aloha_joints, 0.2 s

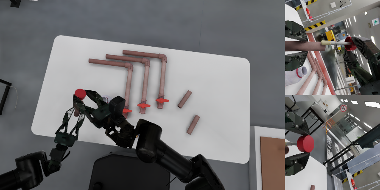R joints -39 -17 56 -108 -81 21 -25, 468 224 296, 53 83 -20, 60 -53 -59, 42. L joints -14 78 -72 -117 26 -25 54, 418 262 180, 98 -17 -6, -18 -93 -32, 25. Camera 358 -42 964, 20 3 -98, 14 -99 0
[-0.242, 1.357, -1.251, -2.051, 0.452, -0.442, 0.947, 0.26, -0.683, -0.293, 0.978, -1.881, -1.407, 0.369, -0.437, 0.44]

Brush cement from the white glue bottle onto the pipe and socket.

[-0.242, 1.357, -1.250, -2.051, 0.452, -0.442, 0.947, 0.00, -0.690, -0.326, 0.995, -1.895, -1.418, 0.350, -0.425, 0.00]
